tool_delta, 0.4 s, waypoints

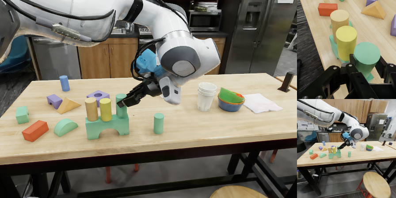R -78 345 582, -76 61 21, 27 1 96, 37. Camera 487, 1 50 87, 100 -3 0

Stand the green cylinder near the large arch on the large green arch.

R490501506499500499464
